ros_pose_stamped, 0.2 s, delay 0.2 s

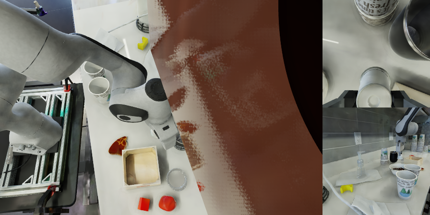R 498 -70 112, -4 1 -100, 40 -91 -3, 37. Camera 494 -353 844, 4 45 -89, 100 -8 0
pose: {position: {x: 0.4982, y: -0.0702, z: 0.1117}, orientation: {x: -0.978, y: -0.207, z: 0.018, w: 0.010}}
gripper: {position: 0.0372}

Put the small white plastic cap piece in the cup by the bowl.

pose: {position: {x: 0.4143, y: 0.0054, z: 0.1854}, orientation: {x: -0.976, y: -0.216, z: 0.001, w: 0.002}}
gripper: {position: 0.0350}
